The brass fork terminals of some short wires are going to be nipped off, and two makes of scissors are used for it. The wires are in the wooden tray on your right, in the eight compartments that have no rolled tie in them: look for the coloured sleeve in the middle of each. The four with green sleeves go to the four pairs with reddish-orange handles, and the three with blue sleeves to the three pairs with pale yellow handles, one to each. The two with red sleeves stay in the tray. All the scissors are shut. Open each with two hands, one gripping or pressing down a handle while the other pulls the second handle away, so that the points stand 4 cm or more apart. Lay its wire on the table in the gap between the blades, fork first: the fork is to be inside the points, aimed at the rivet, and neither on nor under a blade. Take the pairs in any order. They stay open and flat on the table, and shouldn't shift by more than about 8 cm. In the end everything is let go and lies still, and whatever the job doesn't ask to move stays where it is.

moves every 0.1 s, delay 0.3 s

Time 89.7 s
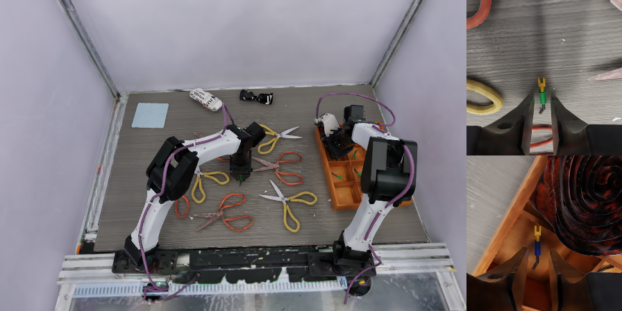C559 R588733391486592537581489557017 L500736369501599515600499495017

R499502497498500500495 L499502498499500501496
R499493494497500500495 L499495499500500500500
R499483491496500501495 L499488499501501499500
R499467490496500501495 L498472500502504498496
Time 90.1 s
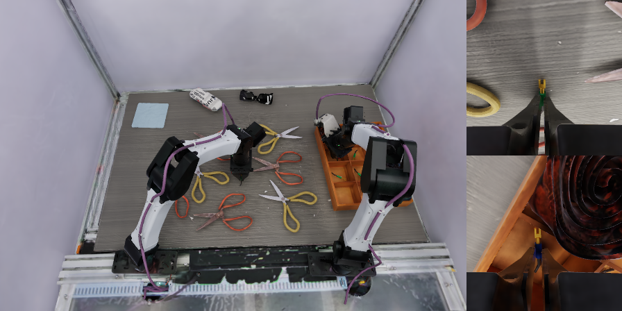C559 R588734391486591538581489557006 L501737370502599516600498495005

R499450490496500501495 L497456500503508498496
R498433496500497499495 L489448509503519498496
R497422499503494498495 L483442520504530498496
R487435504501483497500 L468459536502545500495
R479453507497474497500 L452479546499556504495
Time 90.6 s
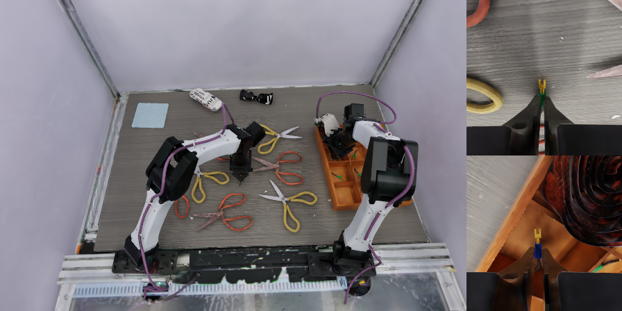C559 R588729389485593533581493558003 L500735369502599515600499493005

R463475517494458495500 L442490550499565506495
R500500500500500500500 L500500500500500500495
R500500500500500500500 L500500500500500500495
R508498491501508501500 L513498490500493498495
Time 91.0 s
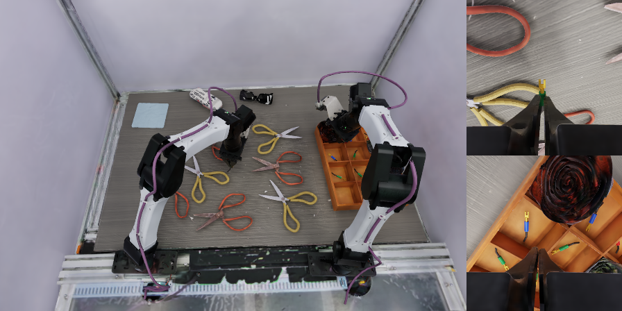C559 R586710394484592536572486568000 L490725380505598517592502460005

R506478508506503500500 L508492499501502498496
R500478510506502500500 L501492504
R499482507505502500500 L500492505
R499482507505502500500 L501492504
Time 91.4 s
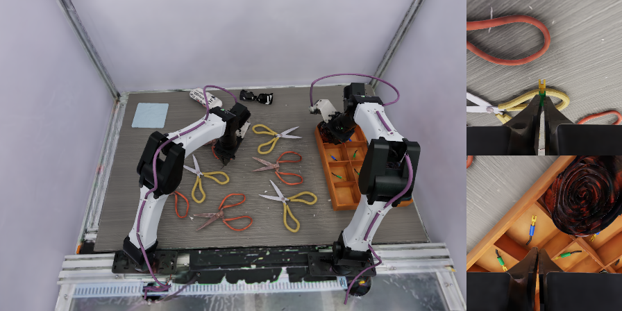C559 R584714393483594530567489574000 L487727381503599515589504454005

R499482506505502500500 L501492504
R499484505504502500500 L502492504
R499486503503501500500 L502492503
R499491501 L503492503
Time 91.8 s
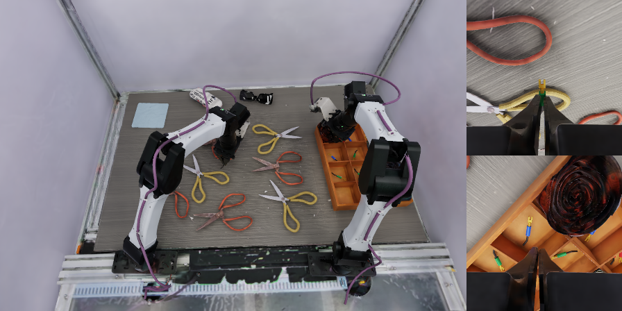C559 R585713395483593531567487573000 L487727382503599515589504454005

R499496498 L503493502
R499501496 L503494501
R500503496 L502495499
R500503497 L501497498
